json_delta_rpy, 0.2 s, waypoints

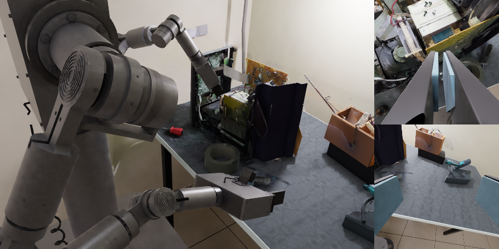R 310 -406 212, 93 0 -38, 10 -96 26, 82. L 494 18 233, 48 -21 -85, -36 -93 3, 4. Camera -144 -791 768, 45 71 -55, 84 -53 0

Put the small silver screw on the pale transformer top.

{"left": {"position": {"x": 9.9, "y": -6.4, "z": 6.0}, "rotation": {"roll": -0.1, "pitch": -1.1, "yaw": -2.5}, "grip": 0.02}}
